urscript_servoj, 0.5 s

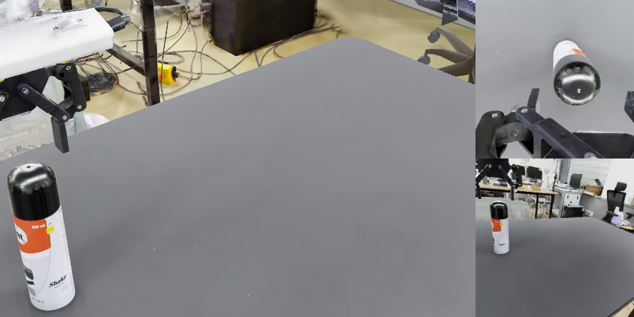R joints 28 19 -2 -110 1 129 23, 548 275 189, -2 -1 -100, -5 100 -1, 88. Camera -115 446 610, 70 -47 -54, -56 -83 0
servoj([0.4917, 0.3388, -0.0304, -1.9266, 0.0185, 2.2496, 0.3939])
rq_move(1)

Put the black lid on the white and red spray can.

servoj([0.4914, 0.2544, -0.0311, -1.9109, 0.0145, 2.1545, 0.3975])
